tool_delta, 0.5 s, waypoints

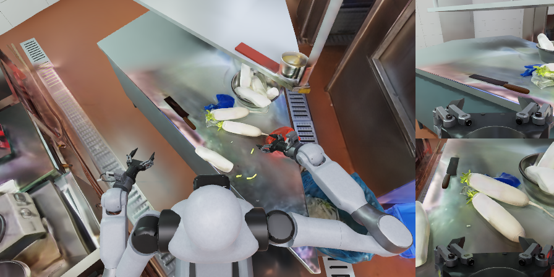R 254 1054 601, -45 63 63, 80 -1 60, 90. L -334 1038 540, 24 30 92, 97 0 -26, 90. Camera 1221, -2 86 50, 100 3 0

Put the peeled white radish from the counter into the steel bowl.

R509322597520485481500
